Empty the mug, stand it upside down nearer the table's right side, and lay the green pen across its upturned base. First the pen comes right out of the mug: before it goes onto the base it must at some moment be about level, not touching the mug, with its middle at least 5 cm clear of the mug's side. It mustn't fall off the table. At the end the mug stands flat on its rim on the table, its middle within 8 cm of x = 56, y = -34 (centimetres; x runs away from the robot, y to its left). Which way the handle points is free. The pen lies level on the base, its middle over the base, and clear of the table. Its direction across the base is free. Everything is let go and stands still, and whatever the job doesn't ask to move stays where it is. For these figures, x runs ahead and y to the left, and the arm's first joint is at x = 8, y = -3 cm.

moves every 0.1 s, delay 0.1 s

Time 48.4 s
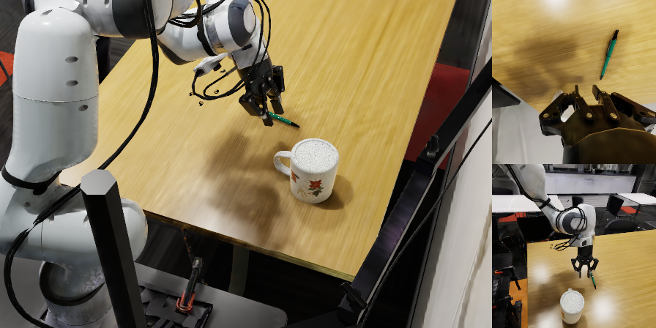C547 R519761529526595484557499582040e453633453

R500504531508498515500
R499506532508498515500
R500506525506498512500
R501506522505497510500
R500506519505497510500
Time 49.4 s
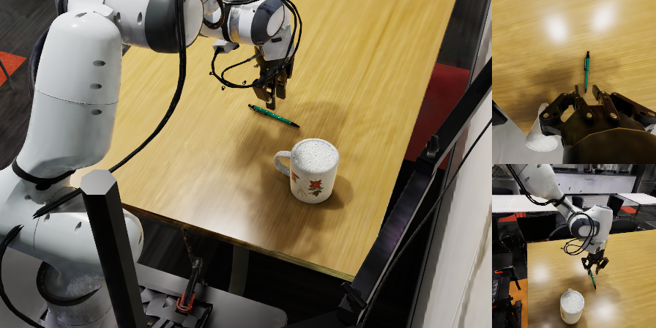C547 R520763541506600497556499583040e463638454

R498504513503498507500
R498503510502498506500
R498502507501498504500
R497502505501498504500
R496501504500498504500
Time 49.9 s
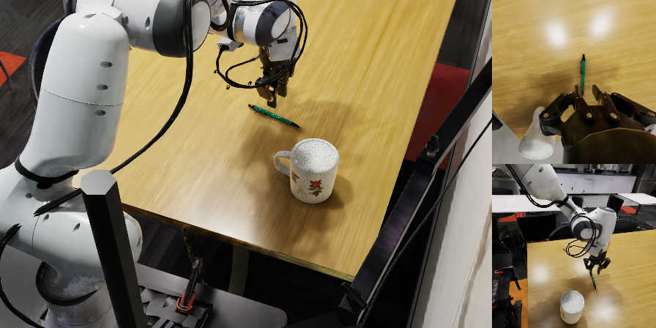C547 R521764543503600499556499583040e464640455

R496501504500498504500
R498501502500498503500
hold
hold
hold
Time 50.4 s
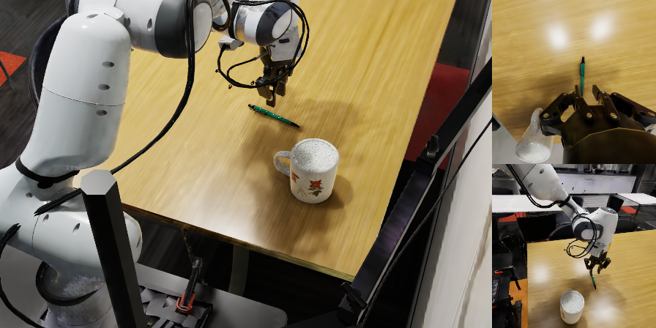C547 R520765544500600500555500584040e465640455

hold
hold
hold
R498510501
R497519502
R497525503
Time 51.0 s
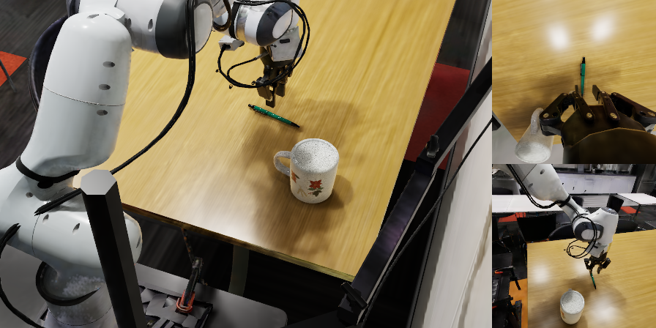C547 R519766544499600499554501584040e465641456

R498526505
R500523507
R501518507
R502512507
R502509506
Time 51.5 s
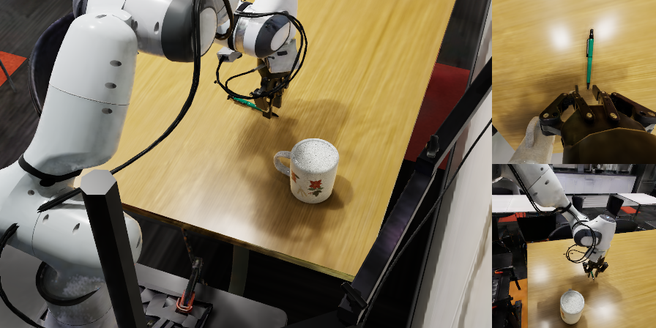C547 R518774544498600498554503584040e466645458

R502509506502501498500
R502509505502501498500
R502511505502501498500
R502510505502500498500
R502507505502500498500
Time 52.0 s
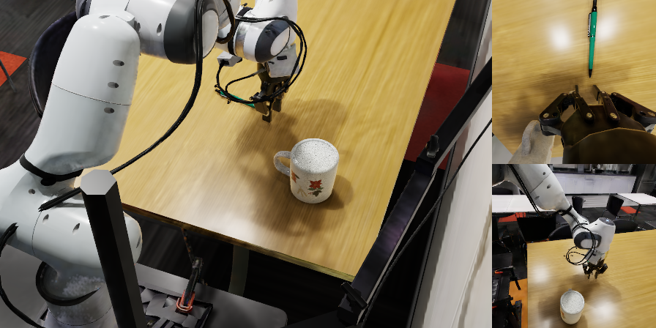C547 R518777544498600498554503584040e467646460

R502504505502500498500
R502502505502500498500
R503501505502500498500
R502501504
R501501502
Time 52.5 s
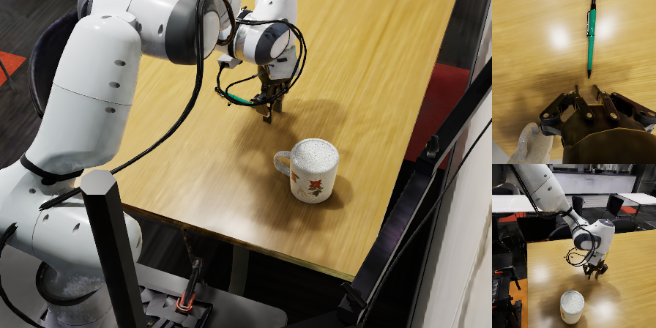C547 R519778545499600500554501584040e467647460

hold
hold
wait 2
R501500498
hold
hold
